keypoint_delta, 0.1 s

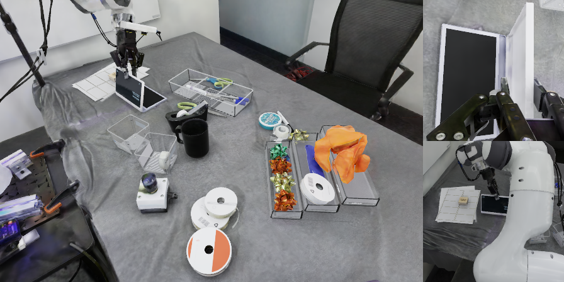R -345 499 941, 4 82 -56, -64 -41 -65, 31. Camera 611, -4 68 74, 100 6 0

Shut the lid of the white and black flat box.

R511503504522520534470492481
